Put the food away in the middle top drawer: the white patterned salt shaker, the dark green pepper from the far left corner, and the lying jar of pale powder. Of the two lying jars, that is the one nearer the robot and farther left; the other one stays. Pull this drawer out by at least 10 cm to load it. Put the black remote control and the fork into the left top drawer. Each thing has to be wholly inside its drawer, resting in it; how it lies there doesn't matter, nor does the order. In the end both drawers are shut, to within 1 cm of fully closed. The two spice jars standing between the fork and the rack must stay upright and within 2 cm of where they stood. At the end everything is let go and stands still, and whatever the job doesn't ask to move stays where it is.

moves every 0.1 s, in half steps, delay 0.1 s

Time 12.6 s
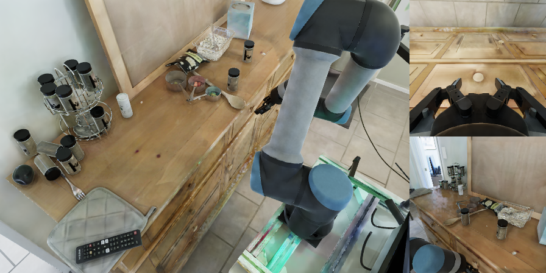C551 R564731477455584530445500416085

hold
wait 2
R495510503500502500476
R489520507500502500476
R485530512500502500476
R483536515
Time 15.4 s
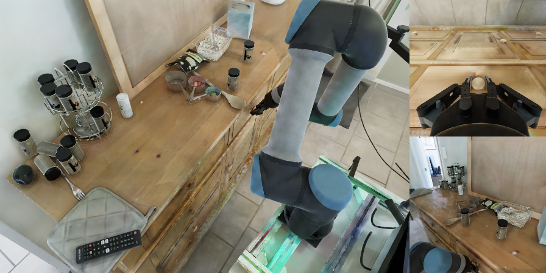C551 R561740480455584530445500417034

R537496474
R538496473
R540496473
R540494471
R540496473
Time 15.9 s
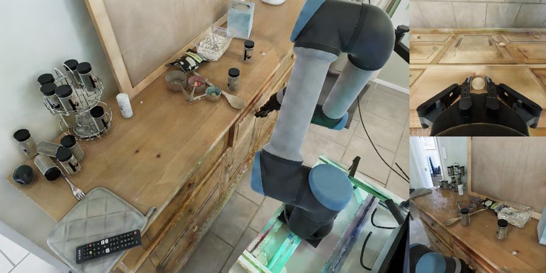C551 R566740477454584530445500417034

R540496473
R540496473
R542496472
R542496470
R542496470
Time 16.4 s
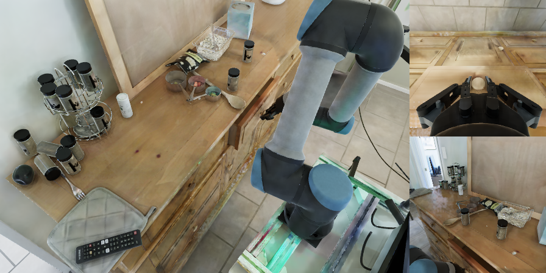C551 R572740472454584530445500417034

R542496470
R542496472
R540496473
R540496473
R542496472
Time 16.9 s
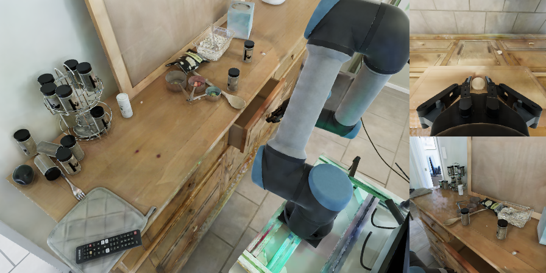C551 R578740468454584530445500417034

R542496472
R542496472
R544496472
R544496472
R544496472
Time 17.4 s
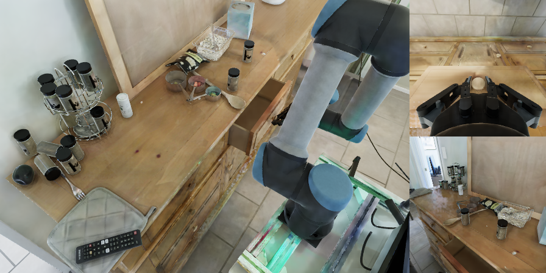C551 R584740464454584530445499416034

R542496472
R542496472
R542496472
R542496472
R542496472
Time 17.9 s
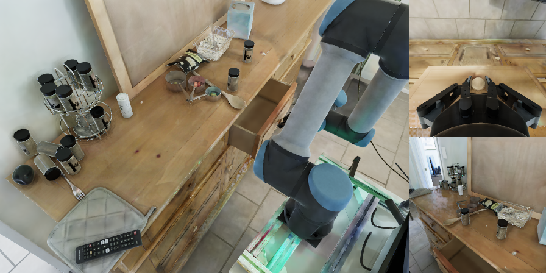C551 R590740460454584530445499416034

R544496472
R544496472
R544496472
R542496472
R542496472
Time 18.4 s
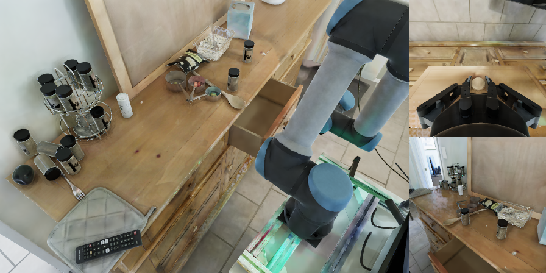C551 R597740456454584530445499416034

R543496474
R544496472
R544496472
R545496474
R541496475
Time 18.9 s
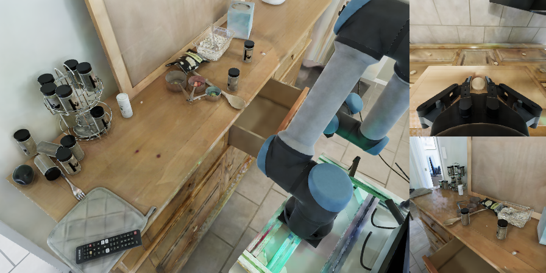C551 R603740452454584530445499416034

R539496477
R536496478
R534496481
R529496484
R520496489
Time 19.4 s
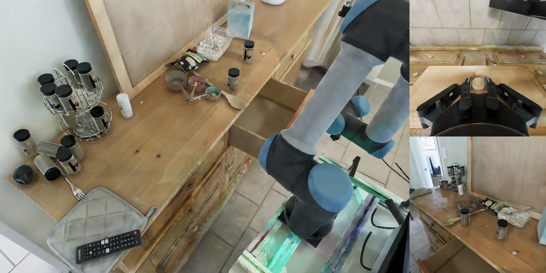C551 R608740448454584530445499416034

R515496494
R509496496501500498534
R508496498501500498534
R506496498501500498534
R504496501502500499534
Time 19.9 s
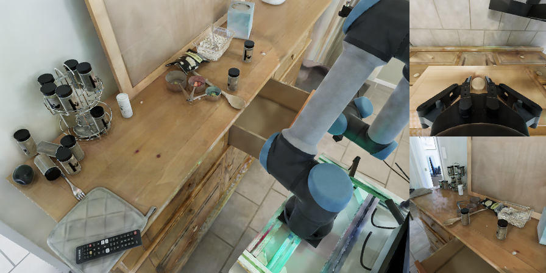C551 R609740447454584530445499416035

R502496501500500500533
R500498500500500500517
hold
hold
hold
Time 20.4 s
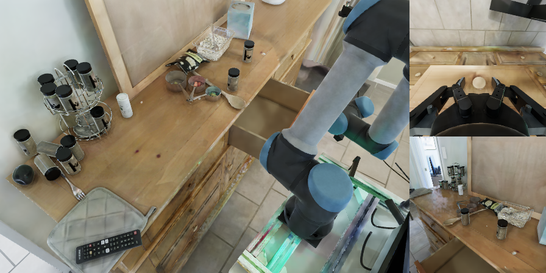C551 R609739448455584530445500416067

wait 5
R503492497
R509482494
R516472490
R522464488
R523458486
R520466489
R514476492
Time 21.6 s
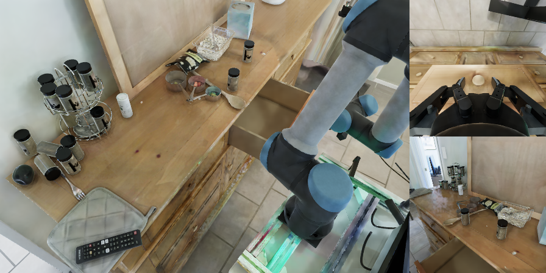C551 R611735446454584529445499416067

R509486496
R508492498
R506494498
R504496501
R504496501
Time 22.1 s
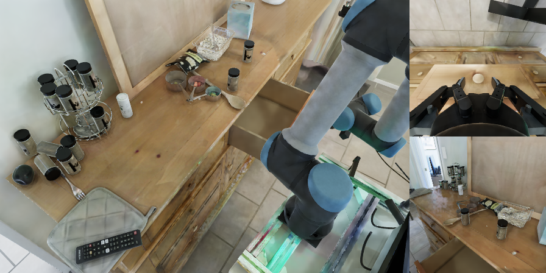C551 R612733445454584530445500416067

hold
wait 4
R501496502
R500480506496502499500
R499456511489504499500
R494426516483506498500
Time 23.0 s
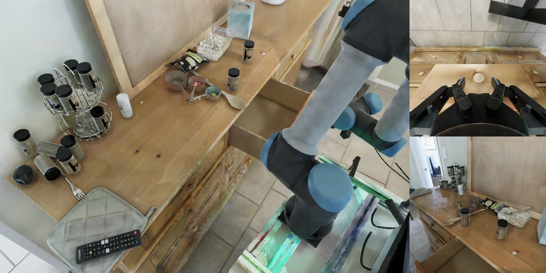C551 R613732445455584530445500417067

R489394520477510498500
R478360520470512496500
R467330515467514494500
R452304506464516491500
R438286494464516489500
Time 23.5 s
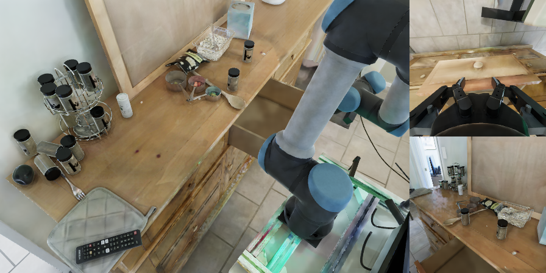C551 R610713448458588520440489421067

R424278479465518486500
R416278462467518486500
R412290449471518485500
R416312441476516486500
R425342443480512487500
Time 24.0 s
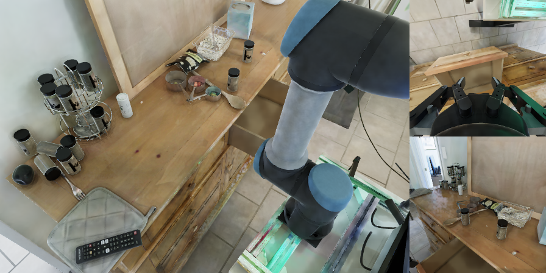C551 R600684445464593508433481429067

R442384453485510490500
R460424467490506492500
R476456481495504495500
R487476491
R493488498
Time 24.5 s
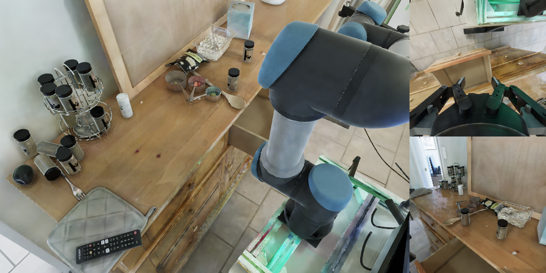C551 R592667438469595503428479434067

R498494499
hold
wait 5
R497500503
R486500508500496500500
R467498517499492498500
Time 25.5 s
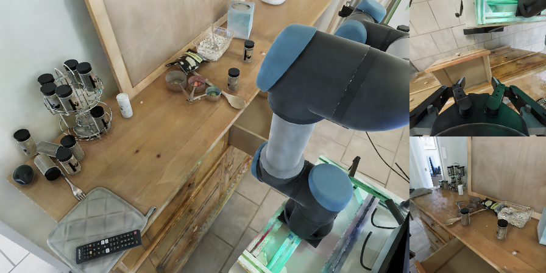C551 R592666438470595503428479434067

R445496527500486494500
R419494538500480492500
R392492545501474489500
R362488551503468487500
R332486553505464486500
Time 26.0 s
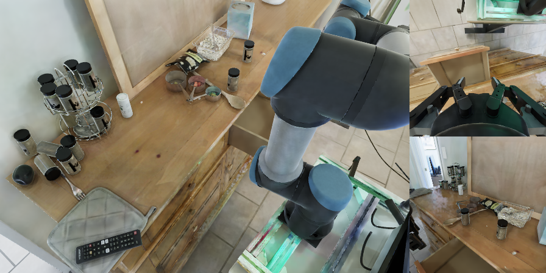C551 R581665443473596500434482427067

R304484548507460486500
R273484541509458485500
R247482527510454485500
R297488516510464489500
R279486500511462489500
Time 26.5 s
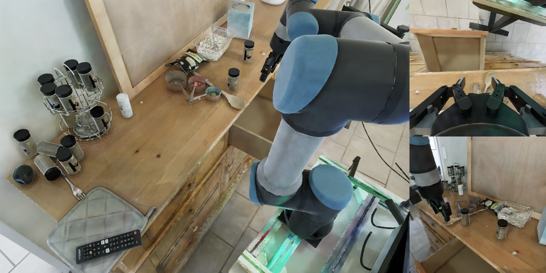C551 R549662449481598499450490414067

R257486481514462490500
R222482457516456492500
R274486460513466494500
R253484435515462496500
R240484407516460498500
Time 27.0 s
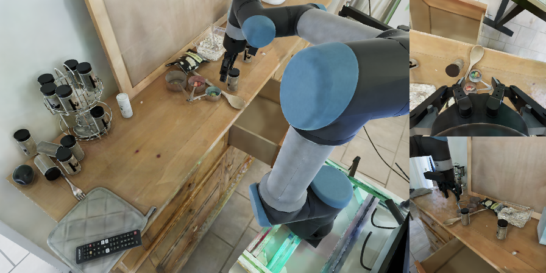C551 R514659445485599503468498405067

R293488420514468498500
R271488391514466498500
R257486361515464502500
R306490384513472501500
R291488352513468503500
